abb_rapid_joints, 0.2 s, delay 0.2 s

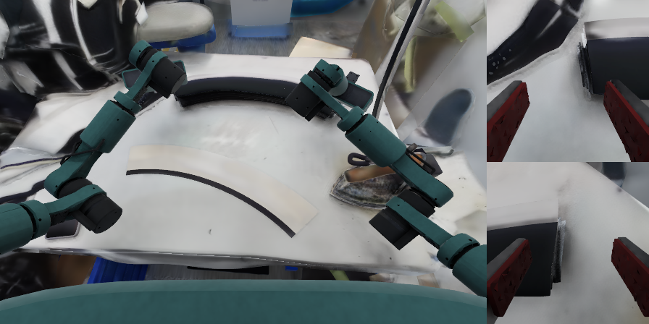R joints 155 -106 44 58 -14 -106 -103, 677 -285 134, 52 -48 -71, -67 -74 1, 52. L joints -136 -104 125 -73 19 91 -52, 748 259 121, 59 19 -78, 30 -95 -1, 46. Base. Head 0 58. Camera 162 0 607, 53 2 -85, 0 -100 -2
T_ROB_R: MoveAbsJ [155.4,-105.8,44.3,58.0,-13.6,-106.2,-102.6], vmax, fine, tool0;
T_ROB_R: g_MoveTo 52.5;
T_ROB_L: MoveAbsJ [-135.6,-104.4,125.1,-73.1,18.9,90.6,-51.5], vmax, fine, tool0;
T_ROB_L: g_MoveTo 45.6;
Set_base [0.0,0.0,0.0];
Set_head [0.0,58.0];

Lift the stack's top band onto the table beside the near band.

T_ROB_R: MoveAbsJ [158.3,-108.3,44.5,48.6,-13.8,-103.7,-97.8], vmax, fine, tool0;
T_ROB_R: g_MoveTo 50.8;
T_ROB_L: MoveAbsJ [-145.9,-109.8,123.5,-50.0,20.1,79.9,-59.7], vmax, fine, tool0;
T_ROB_L: g_MoveTo 50.1;
Set_base [0.2,-0.1,0.0];
